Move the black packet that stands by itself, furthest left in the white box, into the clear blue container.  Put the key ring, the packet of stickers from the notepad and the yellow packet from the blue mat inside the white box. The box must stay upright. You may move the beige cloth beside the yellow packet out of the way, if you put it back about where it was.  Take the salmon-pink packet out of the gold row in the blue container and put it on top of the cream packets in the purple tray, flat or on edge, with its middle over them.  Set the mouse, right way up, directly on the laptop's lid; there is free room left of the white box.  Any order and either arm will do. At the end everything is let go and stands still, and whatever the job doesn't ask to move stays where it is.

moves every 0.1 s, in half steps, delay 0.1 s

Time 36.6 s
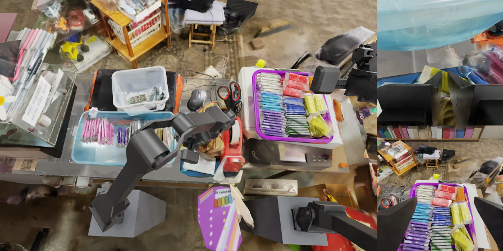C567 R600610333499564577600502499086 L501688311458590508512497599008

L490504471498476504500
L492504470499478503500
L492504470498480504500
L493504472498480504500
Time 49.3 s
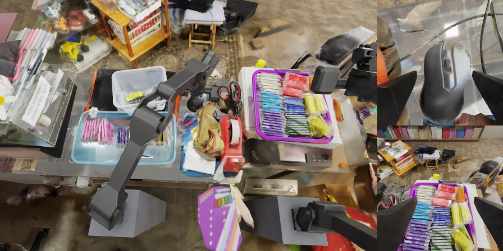C567 R600610333499564577600502499086 L512691364504599513597499478068

L500500500500500500487
hold
hold
hold
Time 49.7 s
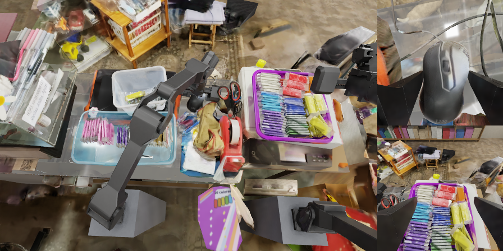C567 R600610333499564577600502499086 L512691364504599513597499478064

L500500500500500500506
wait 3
R463514489489496502490 L501476506503490498500
R430528478480492502490 L503454512507482496500
R412536472474490503488 L502440531515464489500
R415536473474490503495 L501440546520448486500
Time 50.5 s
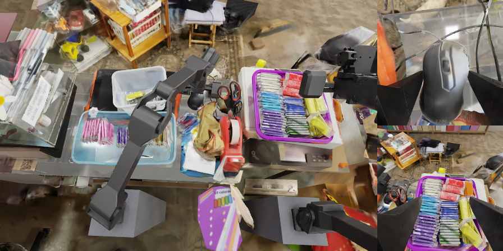C567 R588614330495572569600504504072 L513684367505598518599497489064

R412536472476488502486 L496420537522456490500
R412534472477490504495 L491398521523474496500
R414534471475490505486 L486386513522484499500
R412534472474490503500 L484386509522484499500
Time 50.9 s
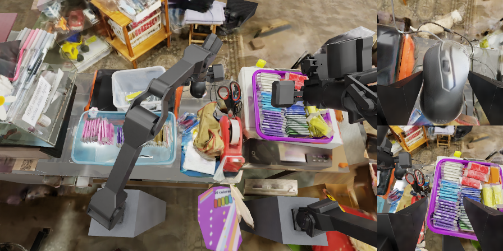C567 R569622323487584553599508511049 L511664372504593536599491513064

R412536472476490502486 L454398517519484501500
R412536472476490502500 L428410523516486504500
R414534471474488503486 L394426529513486506500
R414534471474488503500 L377436532508488507500
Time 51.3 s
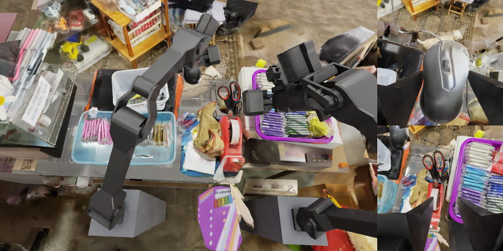C567 R551628318483591537598511517031 L496647377497589546597491522064

R412534472475490505486 L368448531507488508500
R411534475477490504500 L367452529507486508500
R411534475480494502490 L361468516503482505500
R411534478483496503500 L356482507497480502500
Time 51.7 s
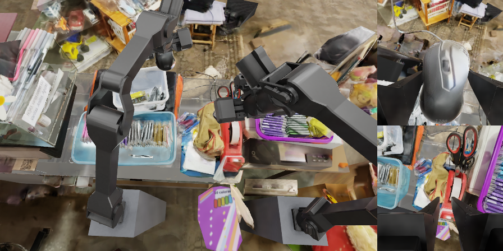C567 R536635313479595523596516521022 L473639381490587549595494531064

R412534480489502502500 L354496499494478501500
R413534481496506500500 L353498498494478501500
R411534482498508501500 L362508497494478501500
R412536484498508501500 L367514499494478501500
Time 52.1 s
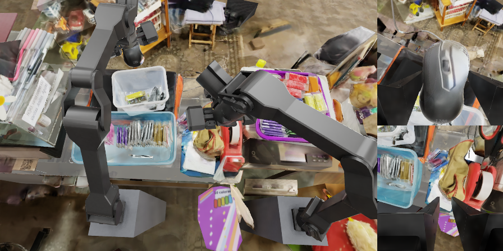C567 R518642309480596519597517517017 L444638381482589543589496545064

R412536484498510501500 L384542500491484496500
R410534485498510501500 L403564503488490491500
R410534485498508501500 L420582505488494488500
R410534485498508501500 L431590505488494488500
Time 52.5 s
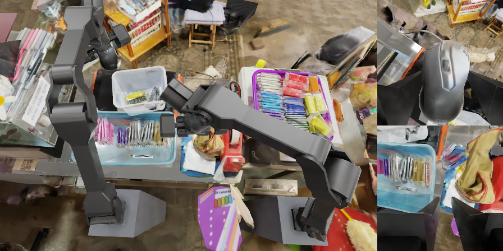C567 R498650305481596519598517511017 L421652382483593533584495555064

R419540485498508501500 L452590505488496491500
R426542488498508501500 L471590505487498489500
R448552493496504498500 L489588504487500489500
R467560499496502493500 L496584505488502491500
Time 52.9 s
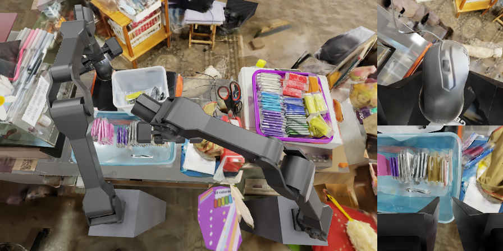C567 R486659303482597518598517506017 L416667383489596526582494556064

R481568499495500491500 L499570503493502495500
R487572501495500491500 L499556503
R494542501 L501528502
R497514499 L500510500
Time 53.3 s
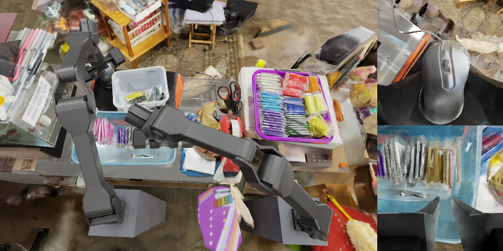C567 R484672303488598515599511506017 L415679383491597522583495556064

R497496499
hold
L501502502
L501506502
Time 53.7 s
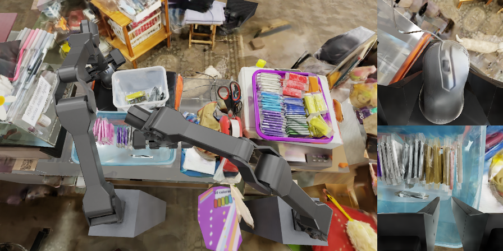C567 R484671303488598515599511506017 L415679383491597523583495556064

L500508500
L499510498
L502510499
L502510499
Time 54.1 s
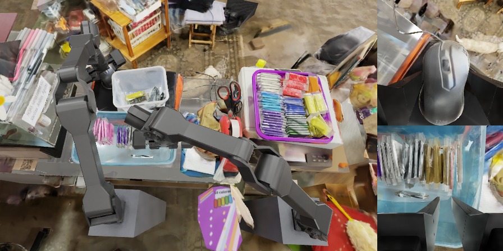C567 R484671303488598515599511506017 L415680383491597523583495556064

L500500500
L500500500
hold
hold
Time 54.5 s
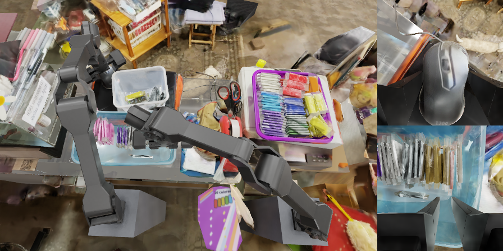C567 R484671303488598515599511506017 L415680383491597523583495556064

hold
L500502500500500500521
L500502500500500500521
L500500500500500500513
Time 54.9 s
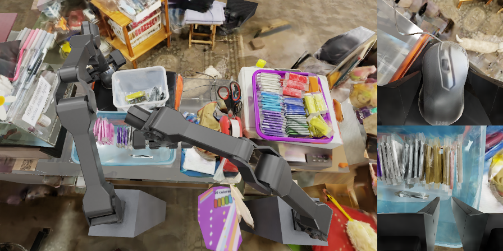C567 R484671303488598515599511506017 L415680383491597523583495556088

hold
hold
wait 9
R508522507502500492500
R517542518505502485500
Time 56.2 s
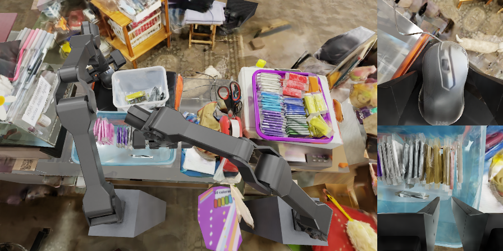C567 R484672303489598516599510506017 L416680383491597523583495556083

R516546516503500485500
R510542510500500488500
R503532505499500494500
R499530503497500495500
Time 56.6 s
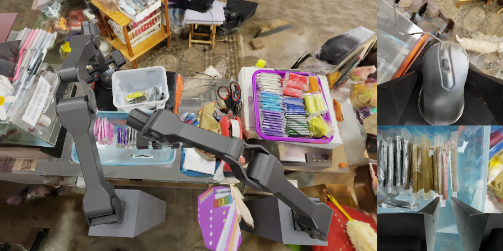C567 R486681305498599517600501505017 L416680383491597523583495556083

R501520502
R500506500
hold
hold
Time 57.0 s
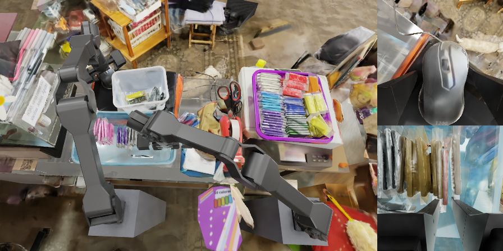C567 R486683306499599516600500505017 L416680383491597523583495556083

R500500500500500500482
R500500500500500500482
R500500500500500500495
hold
